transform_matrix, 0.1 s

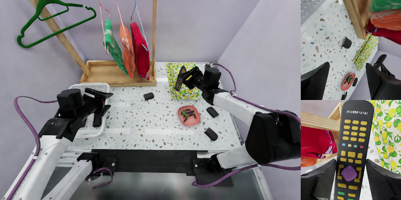R 477 -171 164, 85 33 -40, -12 -62 -77, 52. L 294 245 200, 78 -13 -61, 56 -30 77, 69. Camera 29 26 703, 47 0 -88, 1 -100 0
right matrix: 0.507 -0.119 0.853 0.477 -0.709 -0.621 0.334 -0.171 0.490 -0.774 -0.400 0.164; gripper: 0.052
left matrix: 0.285 0.559 0.779 0.294 0.944 -0.303 -0.128 0.245 0.164 0.772 -0.614 0.200; gripper: 0.069

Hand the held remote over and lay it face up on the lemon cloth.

right matrix: 0.583 -0.110 0.805 0.494 -0.563 -0.769 0.303 -0.199 0.586 -0.630 -0.510 0.142; gripper: 0.012
left matrix: 0.214 0.657 0.723 0.301 0.944 -0.328 0.018 0.276 0.249 0.679 -0.690 0.188; gripper: 0.068
